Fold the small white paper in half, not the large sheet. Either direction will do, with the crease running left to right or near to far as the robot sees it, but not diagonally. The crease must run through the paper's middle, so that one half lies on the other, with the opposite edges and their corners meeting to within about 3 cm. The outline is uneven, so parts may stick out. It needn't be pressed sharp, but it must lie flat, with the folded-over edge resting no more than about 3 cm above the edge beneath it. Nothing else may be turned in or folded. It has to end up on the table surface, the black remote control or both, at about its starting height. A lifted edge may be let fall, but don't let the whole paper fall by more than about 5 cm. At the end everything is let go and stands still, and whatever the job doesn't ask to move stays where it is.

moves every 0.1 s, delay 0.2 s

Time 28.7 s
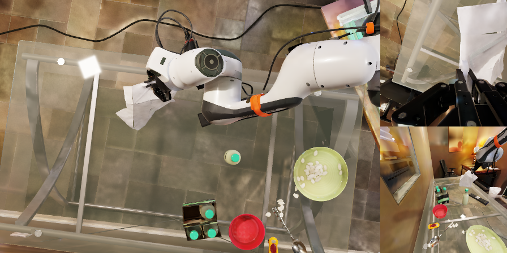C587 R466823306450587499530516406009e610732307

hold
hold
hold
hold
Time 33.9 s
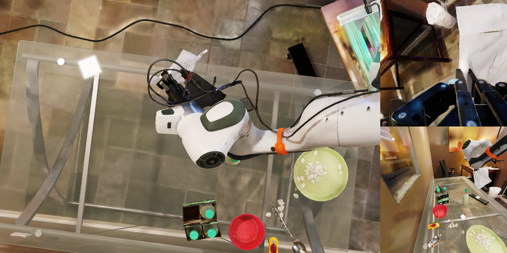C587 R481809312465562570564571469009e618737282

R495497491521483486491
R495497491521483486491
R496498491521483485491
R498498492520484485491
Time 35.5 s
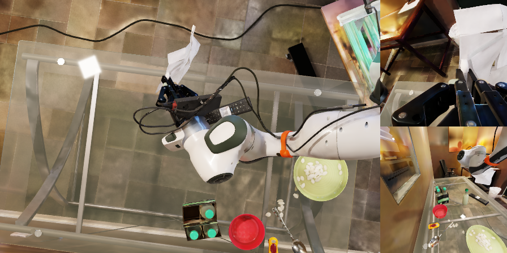C587 R480808309458544580585551516009e620740277

hold
hold
hold
hold
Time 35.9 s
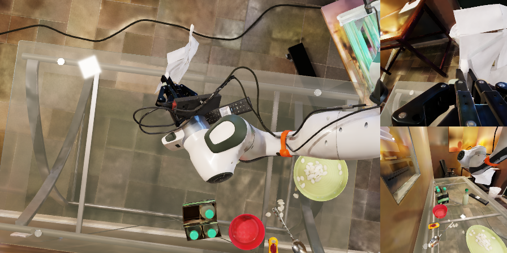C587 R480808309458544579584551517009e620740276

hold
hold
hold
hold
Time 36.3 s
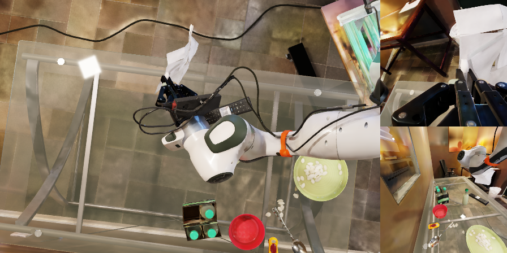C587 R480808309458544579584551517009e620740277

hold
R500501500494506503491
R500501500489511505491
R501502500485517507491
R500502500483520508491
R499504499482522508491
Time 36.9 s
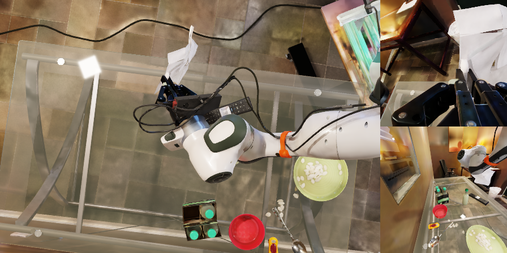C587 R480808309460546579584554511009e619741277

R499506498481522509491
R499507497481522509491
R499507496482522508491
R499507496482522508491
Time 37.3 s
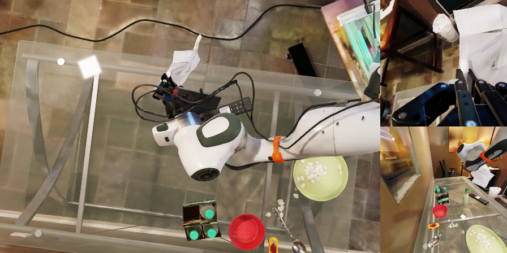C587 R481808310470557577579560486009e616742280

R499507495481522508491
R499507495481522508491
R499507494481522507491
R500507490480521506491
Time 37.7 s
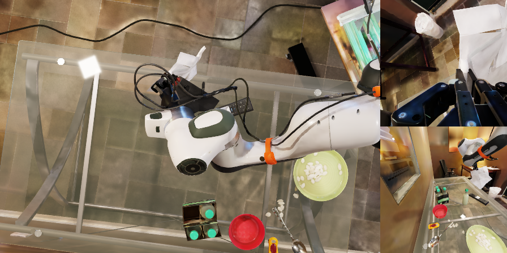C587 R481808310479568571568562461009e612744283

R501507485479520505491
R503506474477517502491
R505504465476515499491
R506503458474512497491
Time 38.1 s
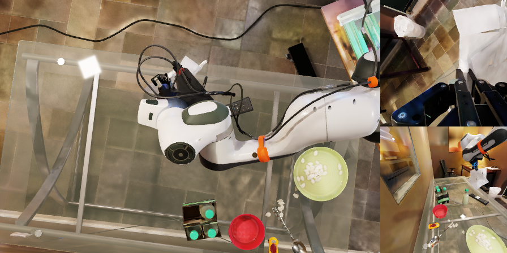C587 R481809309487579560555556438009e608745288

R507501454473511497491
R508501453472510496491
R509501452472509496491
R512501450473508495491
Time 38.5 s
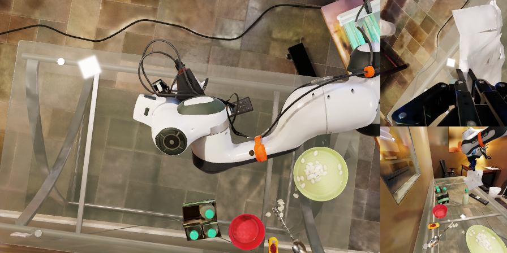C587 R482810298493591541548539421009e605746292

R514501450475506495491
R515500454478505495491
R515500459481504495491
R514499465484503496491
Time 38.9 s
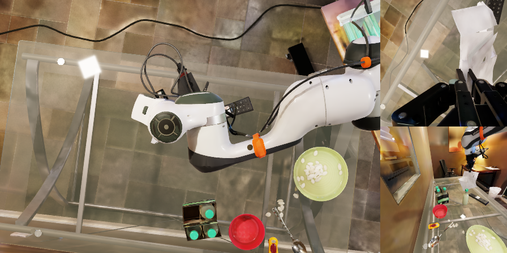C587 R484812285497598518544518412009e604746295

R514499471487503496491
R513499475488502496491
R513499479489502496491
R512499481490502496491
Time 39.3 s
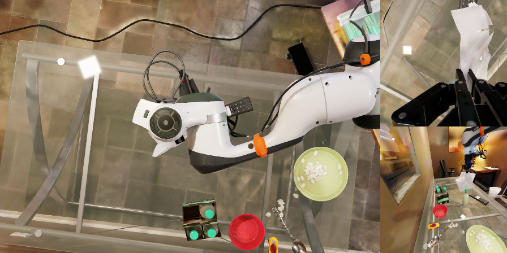C587 R485813277499600507543506410009e604745296

R512499483491502497491
R512499484491502497491
R512498483491502497491
R511498485491502497491
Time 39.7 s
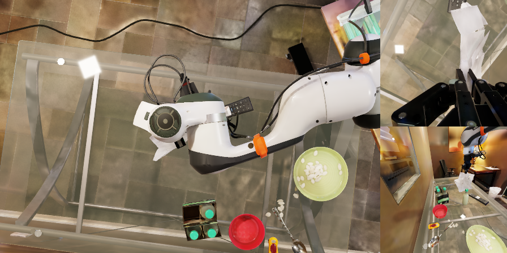C587 R486814273500600501543501410009e604745296

R509497488493502498491
R508497491494502498491
R508497492494502498491
R508497492494502498491
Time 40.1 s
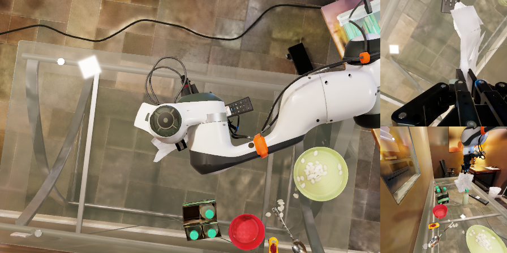C587 R487814271501600499543498410009e604745296

R508497492495502498491
R507497495496502499491
R505497496497501499491
R503499498
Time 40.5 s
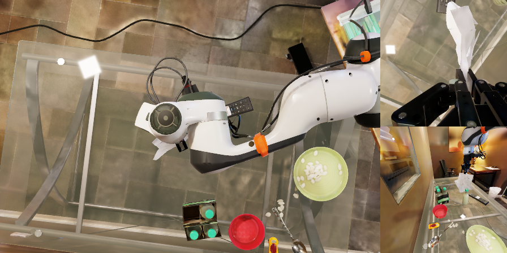C587 R488813269502600496542495409009e604744297

hold
hold
R499502501
hold
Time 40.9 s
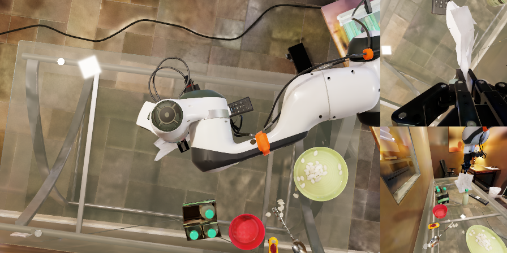C587 R490813269503600493541492409009e605742297

hold
hold
hold
hold
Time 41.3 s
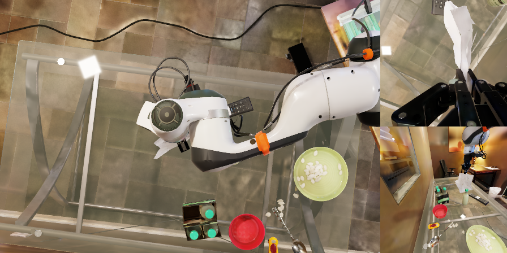C587 R490813269503600493541492409009e605742297

hold
R504497487502500501491
R510494473
R513493469503500501491
R513498473501500500491
R511503484499500499491
R504516505497501498491
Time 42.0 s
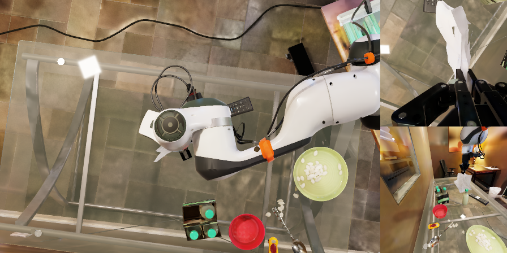C587 R491812262503600493541492409009e606742295

R498526521494501497491
R496526525493500496491
R495530527493499497491
R493534526494498498491
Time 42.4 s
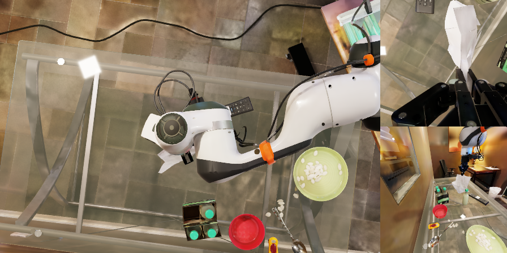C587 R492816261504599490540489409009e606742295

R493535521495498498491
R493539519496498498491
R491541520496498499491
R491539519496497499491
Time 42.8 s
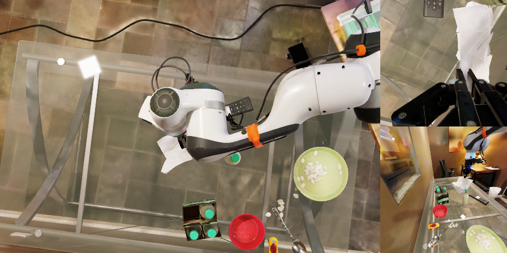C587 R491825270507598484538482409009e604743299

R491540521497497499491
R490540522497497500491
R490537520498497500491
R490539520500498501491
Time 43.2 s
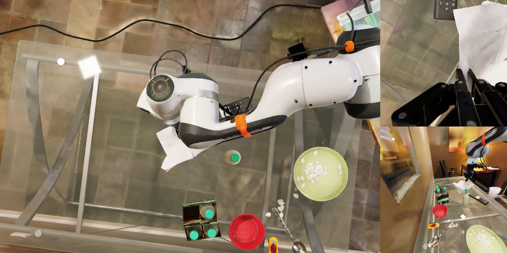C587 R489837277509598480538478410009e600748302

R489540521502498502491
R490535517503497502491
R491537518504497502491
R491538520504497503491
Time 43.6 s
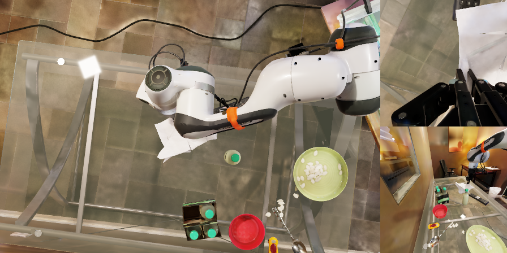C587 R487848283509598480538478410009e597752304

R491535520505497503491
R492534520507497503491
R494530518508497503491
R495526516509497503491
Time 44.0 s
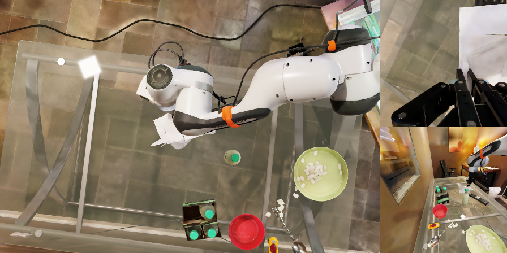C587 R485858288507598483538482409009e596757304

R497520514509496503491
R498517513510496503491
R499514511510496502491
R499513511510496502491
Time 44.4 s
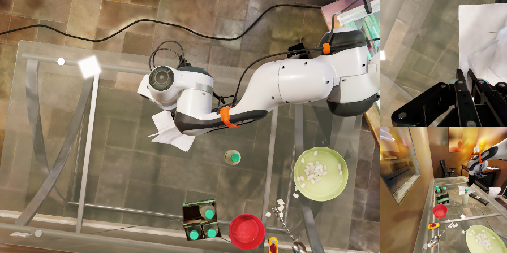C587 R483865291504599487538486408009e595760304

R499513511510497502491
R499513511510498502491
R499513511510498502491
R499512511509499502491
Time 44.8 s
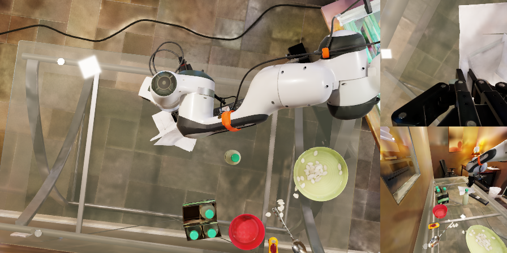C587 R483868292502600491540491409009e595761302

R500509509508499501491
R500506509507499501491
R500504508506499500491
R499503508506499500491
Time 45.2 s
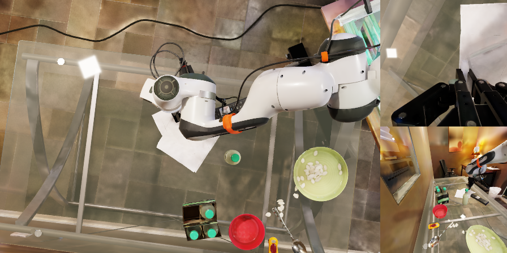C587 R483870293500600495540495409009e595761301

R500503508506499500491
R500503507505499500491
R500503505504499500491
R499502503
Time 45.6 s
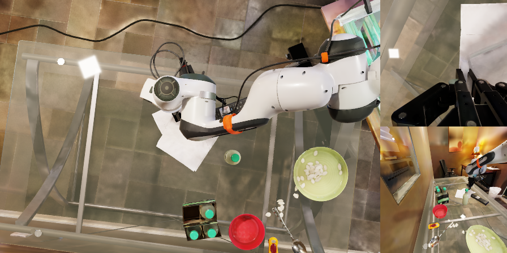C587 R483870294500600497540497409009e595761300

R499502502
hold
hold
R498499500
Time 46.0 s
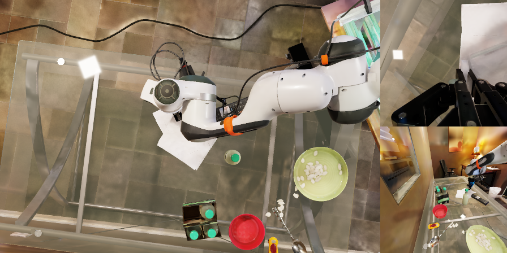C587 R483871295501600500541500409009e595762299

R498499499
R498499499
R498499499
hold
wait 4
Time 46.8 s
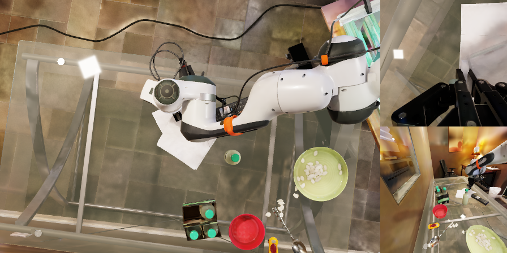C587 R483871295500600500541500409009e595762299

hold
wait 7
R501500499500500500530
R501500499500500500530
R501500499500500500529
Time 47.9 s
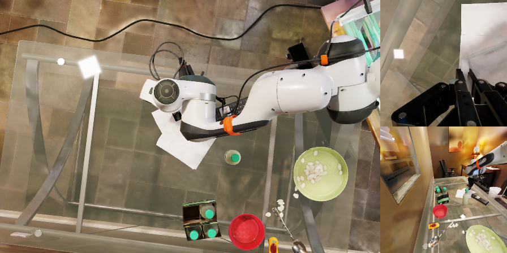C587 R483871295500600500541500409009e595762300

R501500499500500500520
R501500499500500500511
hold
hold
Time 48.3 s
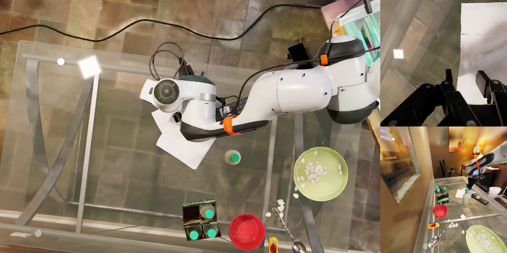C587 R483871295500600500541500409038e595762300

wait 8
R501503500
R502506500
R502509500
R502511501
R501509501
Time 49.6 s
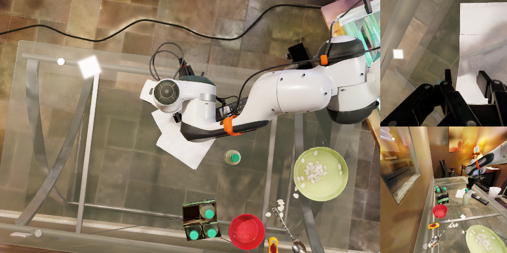C587 R483872295500600500541500409039e595762300

R500507501
R500506501
R500506501
R500506501
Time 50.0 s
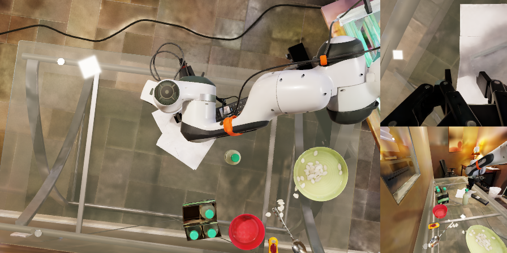C587 R483872295500600500541500409039e595763299

R500506501
R500505501
R501505501
R501505501
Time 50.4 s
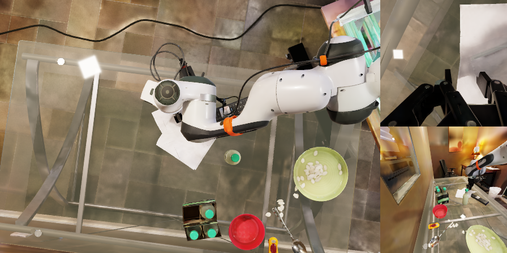C587 R483873295500600500541500409039e595763299

R501505501
R501505501
R501505501
R501505501
R501505501
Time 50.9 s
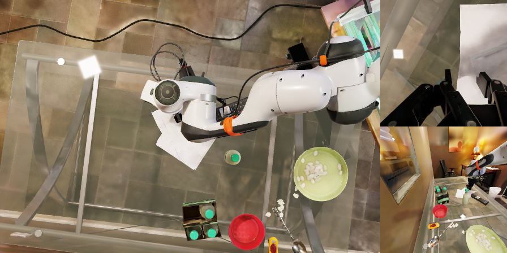C587 R483873295500600500541500409039e595763299

R501505501
R501505501
R501504501500500500460
R501503501500500499460
R501503501500500499464
R502503503500500499473
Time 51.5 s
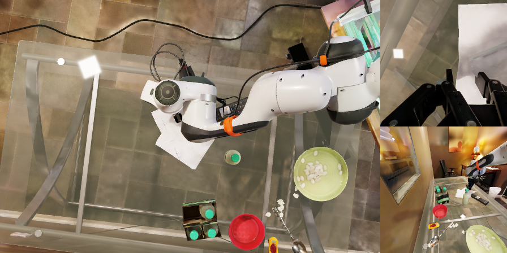C587 R483873294499600500541500409031e595763299

R503505501500500499483
R503505499500500499491
R501488500493500498491
R500472501487500497491
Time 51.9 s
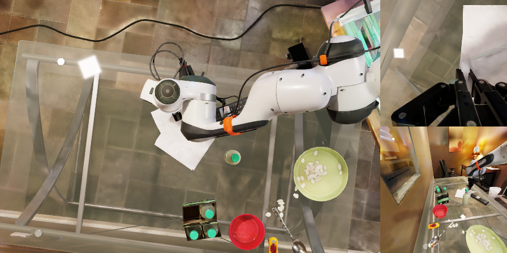C587 R482872295499600500541500409009e595763300

R496454503484500498491
R493437505483499499491
R488422506489499503491
R485415505495499507491
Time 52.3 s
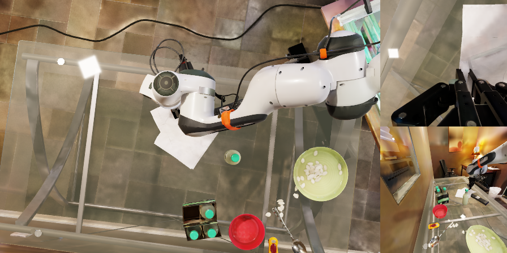C587 R482870297500600493539494408009e595761303

R485419502499499511491
R488426504503500513491
R491438509504501516491
R494446512505502518491
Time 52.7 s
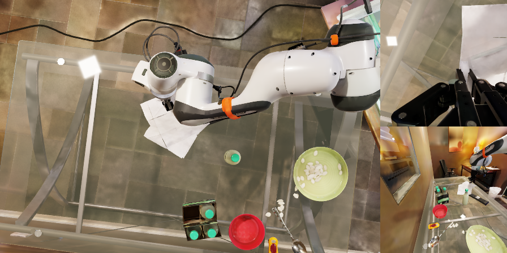C587 R475850299491599489538493408009e597753306

R496450514504503520491
R498451515504503520491
R499451516504503520491
R499450516504503520491
